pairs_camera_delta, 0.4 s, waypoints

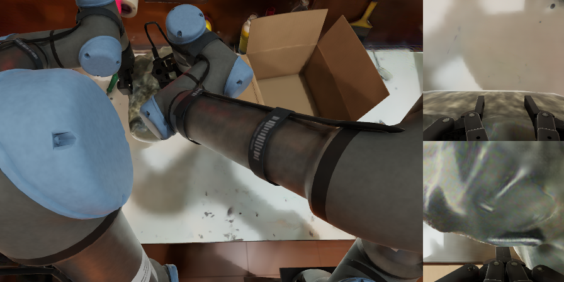R -41 -149 807, 2 23 97, -31 -92 23, 1. L -241 -162 822, -2 44 90, -8 -90 44, 45. Camera 908, 2 -44 -90

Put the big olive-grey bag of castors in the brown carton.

R: position x=-2 y=-12 z=-24 rotation rx=+0.5 ry=-1.3 rz=-0.5 grip=-1 | L: position x=+10 y=-9 z=-23 rotation rx=+0.1 ry=+0.3 rz=-0.7 grip=+1
